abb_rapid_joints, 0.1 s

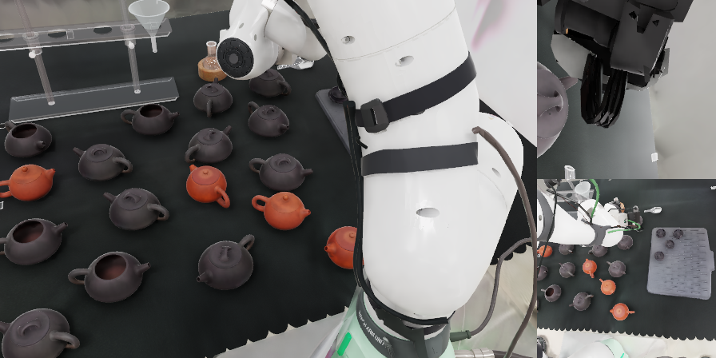R joints 37 32 -40 -118 -121 149 17, 706 -38 141, 81 -20 -56, 24 97 1, 67, tips -11 -85 261, -13 10 267, -38 -48 187, -55 -49 184, -73 -50 175. Camera -247 307 724, 66 -27 -70, -35 -94 4
MoveAbsJ [37.1,32.1,-39.9,-118.3,-120.7,149.0,17.1], vmax, fine, tool0;
g_MoveTo 67.3;
Set_thumb [-11.2,-84.8,260.6];
Set_index [-12.9,10.1,266.9];
Set_middle [-37.7,-48.3,187.5];
Set_ring [-55.5,-48.7,183.6];
Set_little [-73.4,-50.3,174.9];

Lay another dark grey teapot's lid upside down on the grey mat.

MoveAbsJ [34.5,35.3,-39.0,-115.9,-126.0,149.7,22.8], vmax, fine, tool0;
g_MoveTo 72.5;
Set_thumb [-11.4,-84.0,260.7];
Set_index [-13.0,9.7,266.9];
